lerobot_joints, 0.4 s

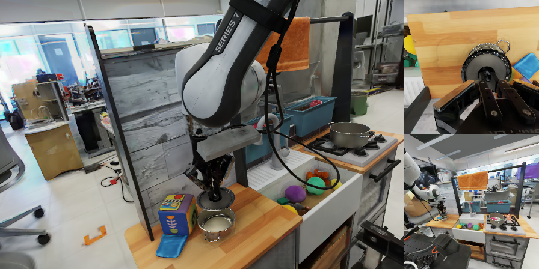R joints 11 57 8 -87 -14 143 25, 656 224 215, 1 -1 -100, -3 100 -1, 16. Camera 245 434 538, 85 -41 -33, -48 -86 -14
{"j1.pos": 11.4, "j2.pos": 57.0, "j3.pos": 8.3, "j4.pos": -87.0, "j5.pos": -13.8, "j6.pos": 143.4, "j7.pos": 25.4, "grip.pos": 18}

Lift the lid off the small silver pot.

{"j1.pos": 3.8, "j2.pos": 48.1, "j3.pos": 7.8, "j4.pos": -107.5, "j5.pos": -14.4, "j6.pos": 154.3, "j7.pos": 20.2, "grip.pos": 0}
